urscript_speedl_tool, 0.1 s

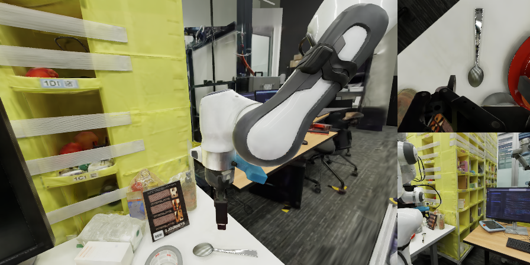R 42 344 343, 0 100 0, -9 0 -100, 87. Camera 490, -2 27 96, 100 6 0

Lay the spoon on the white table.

halt
